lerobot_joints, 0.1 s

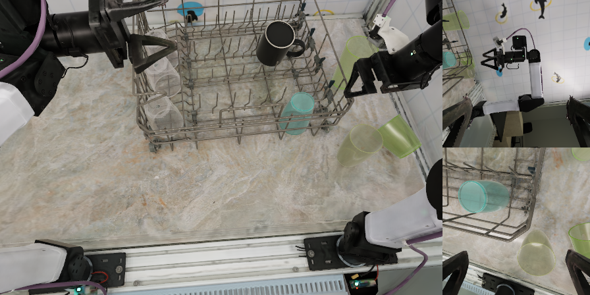R joints -15 91 95 -88 -17 -25, 289 -334 215, 15 25 -96, 20 -96 -22, 95. L joints -17 81 70 12 70 -82, 301 51 391, 7 -100 0, -16 -1 99, 95. Camera -48 -4 686, 44 -4 -90, -8 -100 0
{"right_j1.pos": -15.4, "right_j2.pos": 91.3, "right_j3.pos": 94.5, "right_j4.pos": -88.4, "right_j5.pos": -16.8, "right_j6.pos": -25.3, "right_grip.pos": 100, "left_j1.pos": -17.1, "left_j2.pos": 80.5, "left_j3.pos": 69.8, "left_j4.pos": 12.0, "left_j5.pos": 70.0, "left_j6.pos": -82.1, "left_grip.pos": 99}

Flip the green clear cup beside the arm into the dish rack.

{"right_j1.pos": -19.1, "right_j2.pos": 96.3, "right_j3.pos": 95.5, "right_j4.pos": -90.6, "right_j5.pos": -9.4, "right_j6.pos": -35.0, "right_grip.pos": 100, "left_j1.pos": -17.1, "left_j2.pos": 80.5, "left_j3.pos": 69.8, "left_j4.pos": 12.0, "left_j5.pos": 70.0, "left_j6.pos": -82.1, "left_grip.pos": 100}
